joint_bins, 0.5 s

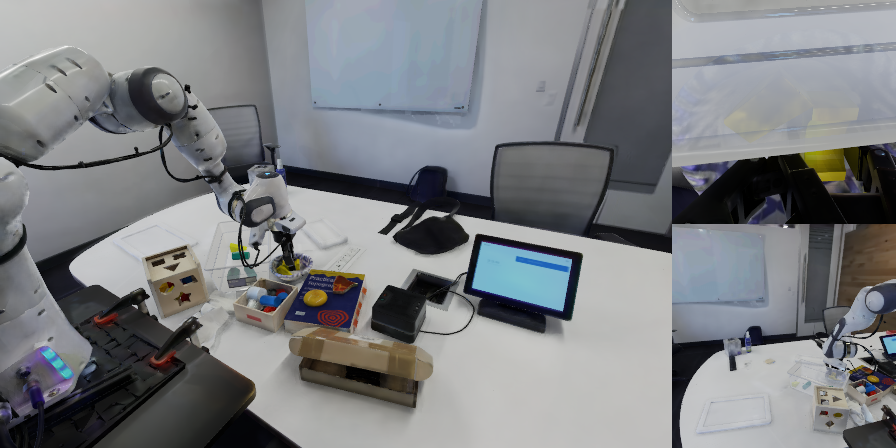R joints 14 65 -12 -93 27 164 35, 664 8 25, 14 -3 -99, 79 61 10, 37. Camera -60 -638 660, 75 48 -45, 52 -85 -4

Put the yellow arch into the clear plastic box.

129 119 128 118 130 129 125 0
